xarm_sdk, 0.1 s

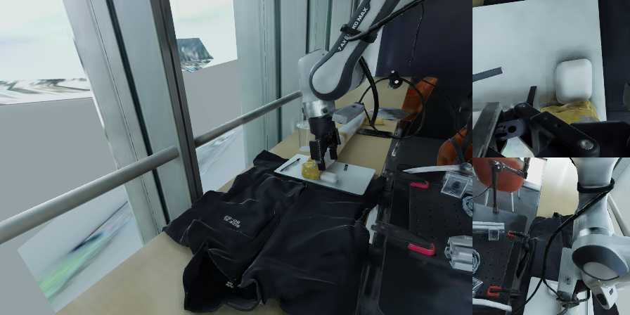R 515 -74 78, -24 2 -97, 10 99 0, 89. Camera 328 621 443, 58 -70 -42, -79 -60 -8
arm.set_servo_cartesian([514.9, -74.3, 78.2, -179.7, -14.1, 173.9])
arm.set_gripper_position(850)

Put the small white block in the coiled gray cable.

arm.set_servo_cartesian([510.4, -74.2, 64.8, -180.0, -14.3, 174.0])
arm.set_gripper_position(775)
